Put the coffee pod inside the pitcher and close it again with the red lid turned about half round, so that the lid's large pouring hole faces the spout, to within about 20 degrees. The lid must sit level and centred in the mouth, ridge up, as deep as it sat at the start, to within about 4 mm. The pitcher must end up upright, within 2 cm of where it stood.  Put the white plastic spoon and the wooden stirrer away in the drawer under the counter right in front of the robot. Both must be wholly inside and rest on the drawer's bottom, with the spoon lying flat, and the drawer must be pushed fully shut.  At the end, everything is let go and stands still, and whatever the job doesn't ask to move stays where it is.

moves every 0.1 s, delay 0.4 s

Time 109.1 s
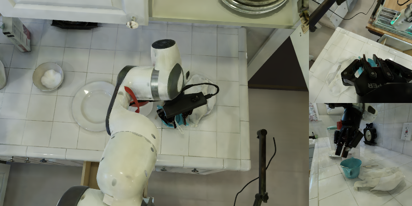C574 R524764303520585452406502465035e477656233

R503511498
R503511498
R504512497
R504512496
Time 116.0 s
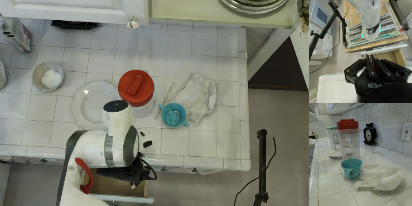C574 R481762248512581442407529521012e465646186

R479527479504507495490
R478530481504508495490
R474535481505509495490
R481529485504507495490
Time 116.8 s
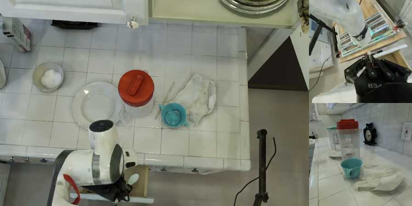C574 R467775238507580441413535536012e464646184

R492544511506503498490
R494543514506502499490
R494544518509501500490
R494544522512500501490
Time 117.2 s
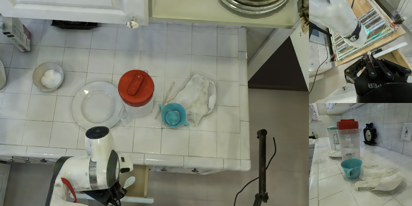C574 R461785237506582443417535542012e464646189

R496533516510499500490
R496533514512498501490
R496536515515498502490
R497541513518497502490
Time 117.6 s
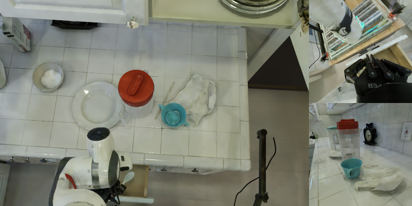C574 R460797243504586450417531547012e464646200

R498544507518497503490
R498544502516496503490
R499542499514496503490
R499540499513496503490
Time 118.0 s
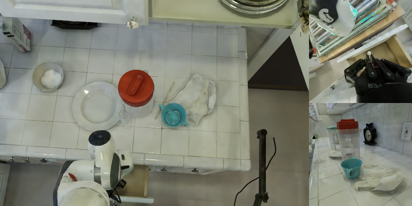C574 R459807250503592462417523550012e464647209

R499537500512496503490
R500528499509496502490
R501524499508495502490
R501520501508495501490
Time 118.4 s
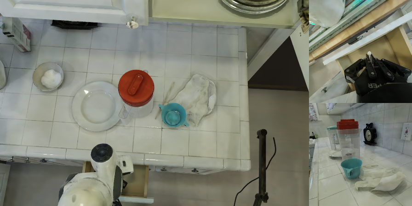C574 R458819252501597477416513553012e464650220

R500517501508495501490
R500515500507495501490
R500511498506495501490
R500509499505496501490
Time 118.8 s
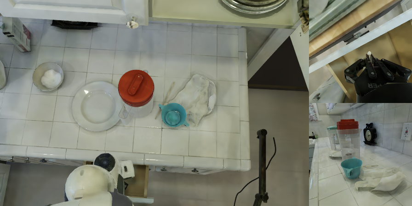C574 R458827253499599485416508554012e464656233

R500507500505496501490
R499507501506496501490
R499507502506496502490
R499505501505496501490
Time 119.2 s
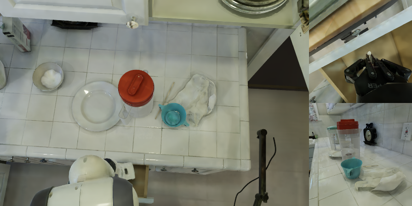C574 R458831254499599490416505554012e464660240

R500503499503495501490
R500500499502495501490
R500498500502495501490
R499497500503496501490
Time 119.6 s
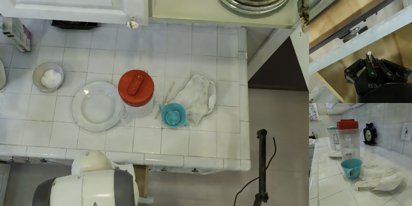C574 R458834255499600494416502554012e464663244

R499497500502496501490
R500497498502496501490
R500498497
R501498497
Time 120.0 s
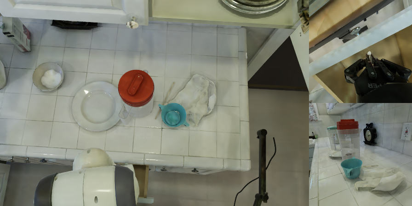C574 R458834255499600495416502554012e464664246

R501499497
hold
hold
hold
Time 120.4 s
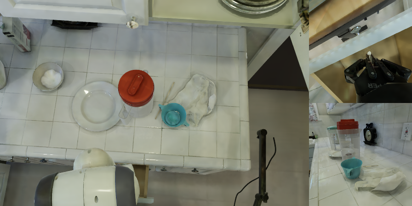C574 R458834255498600496414500551012e464664246

hold
hold
hold
hold
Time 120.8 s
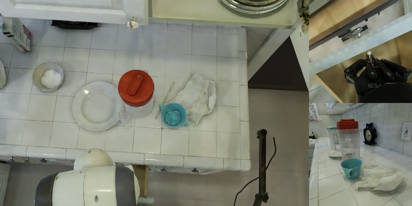C574 R458834254498600496414500550012e464664246

hold
R499499501500500500518
R499499501500500500518
R499499501500500500518
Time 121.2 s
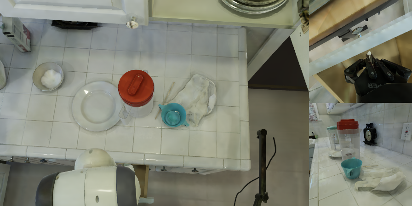C574 R458834254498600496414500551012e465664246

R499499501500500500510
hold
hold
hold
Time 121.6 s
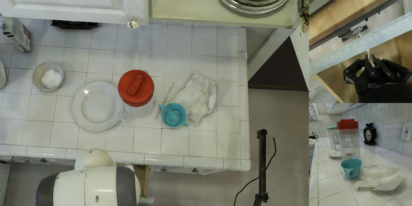C574 R458834254498600496414500551029e465664246

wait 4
R500498499498499500500
R500496497497498500500
R500493496496496500500
R501491496496495500500
R501489495495494500500
R502488495495494500500
R503485494494492500500
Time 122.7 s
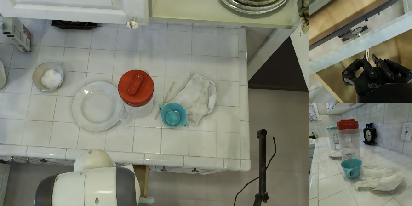C574 R458833254498600495413501549030e465663244

R503483494493491500500
R504479495493489500500
R505476497493488500500
R507472499493486501488
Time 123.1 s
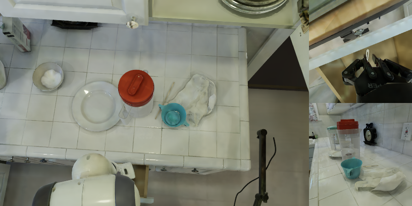C574 R457831253499599490410503544030e465659239

R509470500492485501488
R512469501493484502490
R513470503493485502500
R515469504493484503500
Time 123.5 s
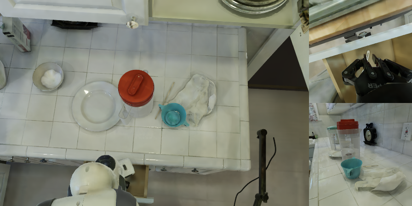C574 R458825251500598482406506532028e466654230

R516469505493483503500
R523467506492482504500
R528465507491481505500
R535465507491480505500
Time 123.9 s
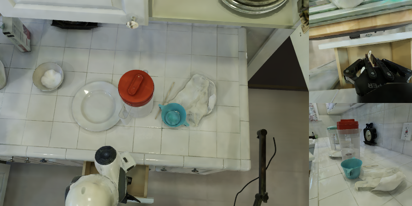C574 R462818252502597475402506517017e466650219

R540467508491480504500
R543470508491480504500
R543472507490481503500
R542474508491481503500
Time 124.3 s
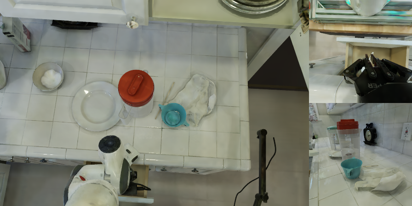C574 R469808252504594467400504498017e465647210

R542476509491481503500
R529484508494487502500
R529485510494487502500
R532484511494485502500
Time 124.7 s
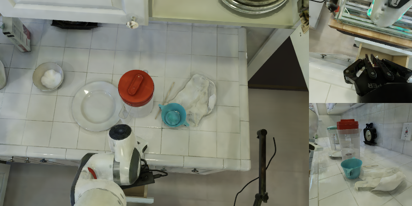C574 R483797254510590458403499476017e466646205

R531486511494486502500
R535485513494485503500
R537485515494484503500
R533488515494485503500
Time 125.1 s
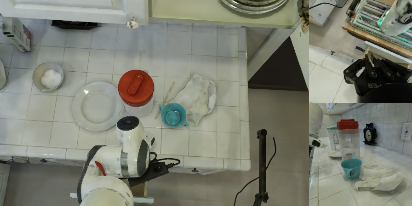C574 R492792255514588455407497464017e467646204

R534488518495485503500
R536489521495483504500
R535491522495484504500
R536492525495483505500
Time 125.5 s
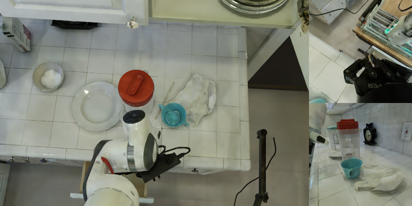C574 R505785257521585453414493449017e468646204

R536492529495482506500
R536493531495482506500
R535494535496482507500
R534495538496481508500
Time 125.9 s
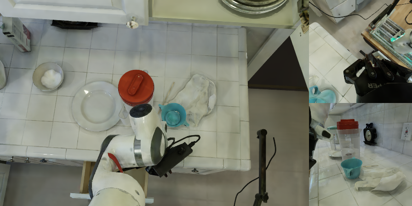C574 R515779262527584454424490436017e470647205

R532497538497482508500
R530498541497482509500
R529500545497481510500
R526502544497482510500
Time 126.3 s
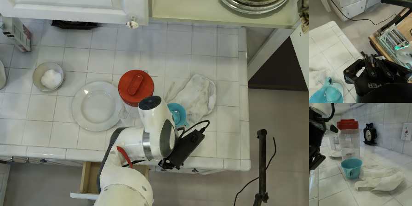C574 R524774268530585456435485426017e471647207

R523505547498482511500
R521507551498481512500
R515509547499484511500
R511511552499483513500
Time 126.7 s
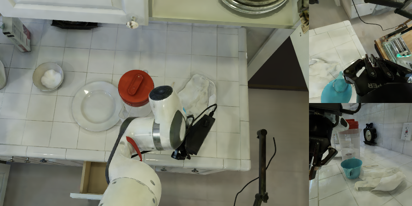C574 R535769278531587461453478414017e474648211

R508513555500482514500
R506514550500484513500
R503516553500483513500
R500517556500482514500
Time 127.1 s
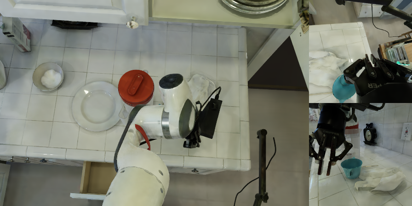C574 R541766288531588464468474409017e477649216

R497518549500485513500
R493520553501483514500
R489522555501481514500
R489521546501485512500
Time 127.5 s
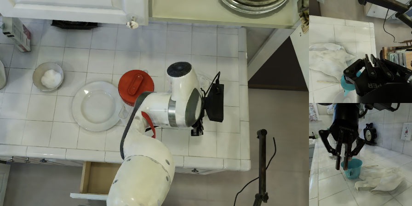C574 R544765300528591469490471405017e480652223

R485523549501483513500
R482525551501481514500
R484524543501485512500
R481526546501483513500
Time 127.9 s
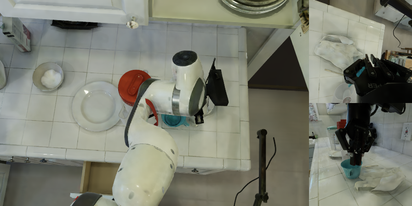C574 R543766310524594474507471404017e482655228

R477528548501481515500
R473530551501478517500
R471532553501476518500
R470533551501476518500
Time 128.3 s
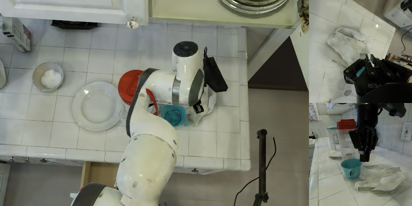C574 R540767322519596478527474407017e484658234

R469535549500476519500
R470535546500476519500
R472535541499478518500
R476532535499483515500
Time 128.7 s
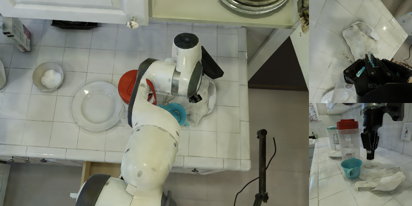C574 R533770333511598483551480416017e487663239

R479531530499485514500
R480529526499487513500
R481528524499488512500e521531520
R482527521500490511500e522530517
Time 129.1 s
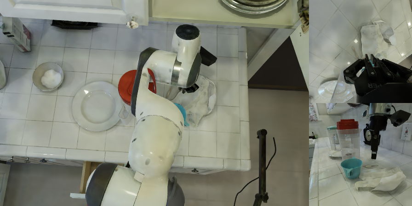C574 R528774342502599484569486429017e490668245

R484526519500492510500
R488526516499493509500
R488526515499492508500
R487526515499492507500
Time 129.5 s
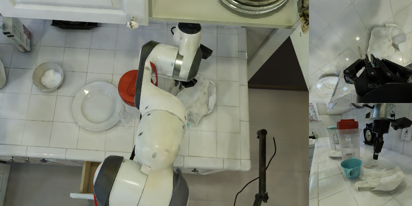C574 R524777347496598483578492438017e493673249

R487526514499493507500e519529514
R488524512499495506500e518526512
R490523510499497505500
R492522508499499504500
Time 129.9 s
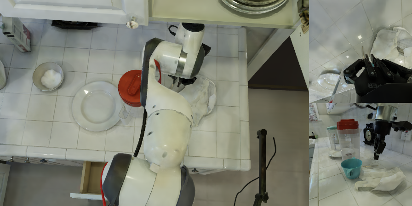C574 R523779349491598482583497444017e497676250

R492521507499499503500
R490520507499499503500
R489520507499499503500
R491519506499500503500
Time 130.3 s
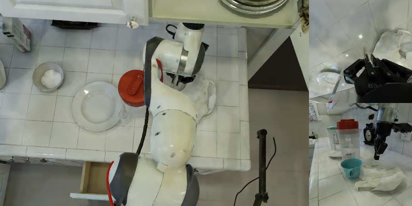C574 R522780351490598482586499448017e500679251

R495515504
R498508503
R500502502
R500497501
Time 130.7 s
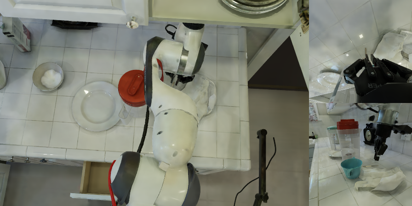C574 R520783352488597481586501449017e501681252

R499495500
R499496499
R499498497
R500499496
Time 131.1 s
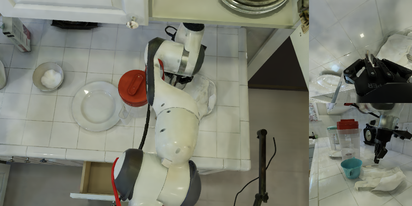C574 R520786353486597481586502449017e502684254

R501499496
R501499496
R501499496
R501499497
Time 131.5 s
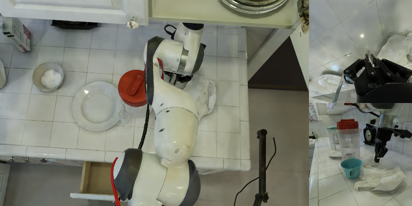C574 R520785353486597481586502449017e501684254

R501504496
R500509495
R499512495
R499512497e511503496
R499512499e513504495
R498512502
R498511504503501502500
R498512506503501502500
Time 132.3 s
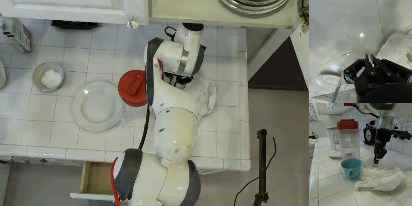C574 R520787351487597479586500449017e502684254

R497512507503501502500e516511497
R497511508503501502500e518512497
R496511509503501502500
R497510508503501503500
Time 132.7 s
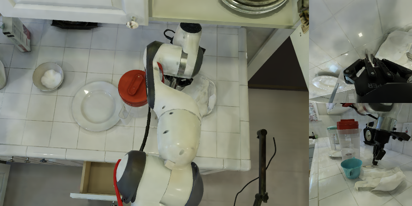C574 R520788349489597478586499449017e503684253

R498510507503501502500
R497509507503501502500
R497509508503501502500e516512497
R497508508503501502500e516512497
